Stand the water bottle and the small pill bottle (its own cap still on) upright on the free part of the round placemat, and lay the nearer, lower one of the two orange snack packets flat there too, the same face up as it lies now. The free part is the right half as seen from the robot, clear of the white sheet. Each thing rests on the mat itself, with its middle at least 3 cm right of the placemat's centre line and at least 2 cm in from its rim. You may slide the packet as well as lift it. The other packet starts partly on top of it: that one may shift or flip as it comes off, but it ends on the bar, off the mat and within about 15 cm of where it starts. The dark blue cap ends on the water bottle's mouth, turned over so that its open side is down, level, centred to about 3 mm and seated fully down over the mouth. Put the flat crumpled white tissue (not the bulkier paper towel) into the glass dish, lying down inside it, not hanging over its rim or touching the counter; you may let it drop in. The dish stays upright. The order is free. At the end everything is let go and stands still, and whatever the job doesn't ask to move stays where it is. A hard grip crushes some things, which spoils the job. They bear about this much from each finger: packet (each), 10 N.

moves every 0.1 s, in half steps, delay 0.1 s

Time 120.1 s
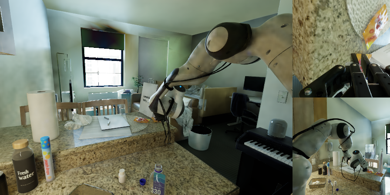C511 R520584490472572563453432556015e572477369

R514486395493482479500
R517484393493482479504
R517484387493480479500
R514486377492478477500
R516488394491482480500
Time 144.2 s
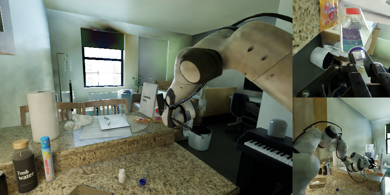C511 R543564505497543590481411541022e549487360

R496502502
hold
hold
hold
hold
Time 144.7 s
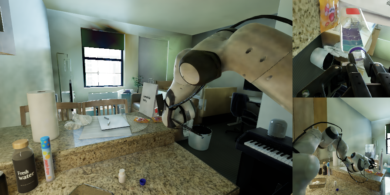C511 R542565505496543590481411542022e549488360

R503498497
R503498497
R503498497
R503498497
R501498497
R501498497
R501498497
R501498497
R501498497
hold
hold
hold
hold
R503500497
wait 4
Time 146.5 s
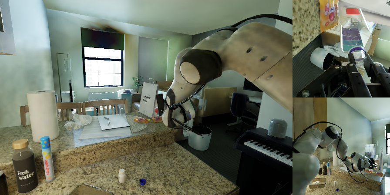C511 R542565505496543590481411542022e549488360

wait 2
R497510508503500501490
R497520517508498503490
R494530525511498506490
R493538534514498507490
R490540542517496508490
R490540546519496507490
R489536543519496507490
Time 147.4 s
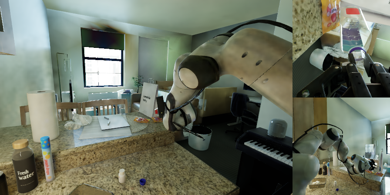C511 R543569507495541591483410539022e548492362

R488532536516498506490
R485528531515498504490
R480524524512496503490
R479518521512496501490
R481516517512496501490
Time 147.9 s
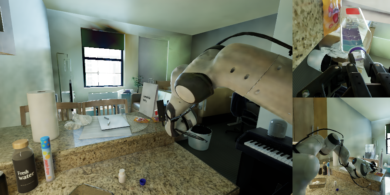C511 R543574510495537593485408536022e546501365

R483516516510494502490
R484516514510494502490
R486518513509494500490
R485518511509494500490e494546507
R481520511507494501490e497542508
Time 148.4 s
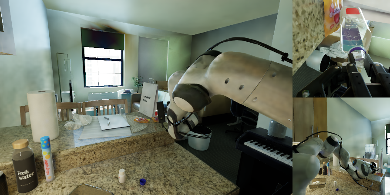C511 R543576511496536593486407535022e543507364

R480518509507494501490
R481514511507494501490
R483514510507494501490
R482512508507494501490
R482512508506494499490e501526508
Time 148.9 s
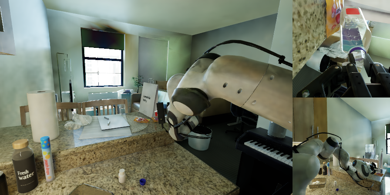C511 R543577511495535594486407534022e543509364

R483510501504494498490e503512507
R487506495502494499490
R491504489499496498490
R494502483497496497490
R497498475496496495490
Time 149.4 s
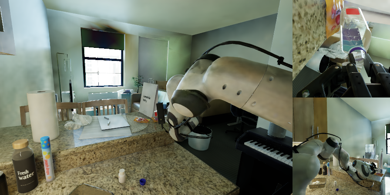C511 R543578511495535594486407534022e542509364

R499496470494496496490
R501496464491496495490
R504496461491498495490
R505498467494498496490
R503498468494498496490
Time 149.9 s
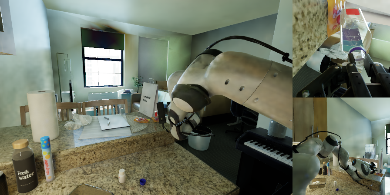C511 R543576508494537593484408536022e542506362

R504498470494498496490
R503498472494498496490
R505496472494498496490
R504496470493498494490
R503496472494498496490
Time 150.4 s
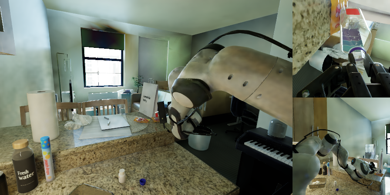C511 R544576505495539592483409538022e542502361

R501496478496498495490
R501498482496498495490
R500498487
R499498489
R499498489
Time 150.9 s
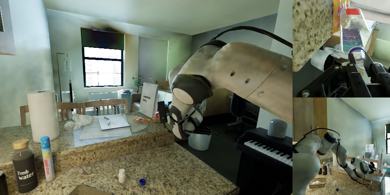C511 R544576503495541591483410539022e542499360

R499498492
R497500493
R498500496
hold
hold
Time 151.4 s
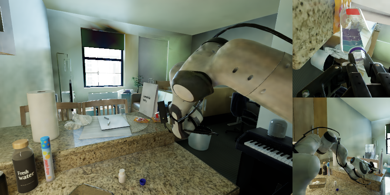C511 R544575502494542591481410540022e542498359

hold
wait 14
R503484507498500501490
R510468513497500499490
R519454518495500498490
R525442522492500497490
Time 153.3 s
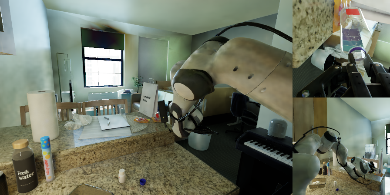C511 R545574503495543590481411541022e544496360

R533448529492498497490
R539460537495496498490
R542478545495492498490
R545494550497490499490
R545502554497490499490
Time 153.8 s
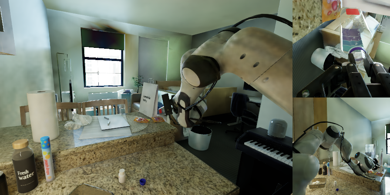C511 R552566509494546589479412543022e553489365

R541504556500488500490
R536504556500488500490
R535504557500488500490
R527510558501488502490
R520516559500488504490e586532553
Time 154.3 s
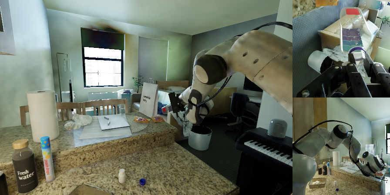C511 R562565520488546588475413542022e568489375

R501528559499490507490e576546551
R485538559499492507490
R472548559499492507490
R463556559499492507490
R460562558500492509490
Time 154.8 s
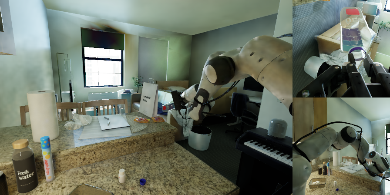C511 R563564530482545587476412541022e582494382

R463564559501494511490
R466566555501494511490
R465566553501494511490
R466566546501494511490
R466566542501496513490
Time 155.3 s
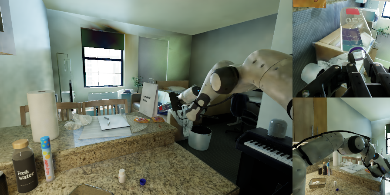C511 R558568539476545586477411540022e591506388

R468566536502496510490
R468568530503496507490
R472564520502496505490
R474566514502498505490
R472566511
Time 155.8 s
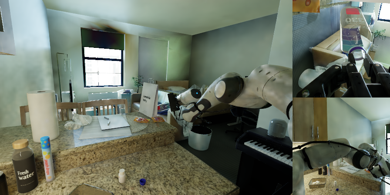C511 R556570546473542587480409537022e598520390

R468568506500496504490
R468566502
R470568501
R471570500499498503490
R467572500
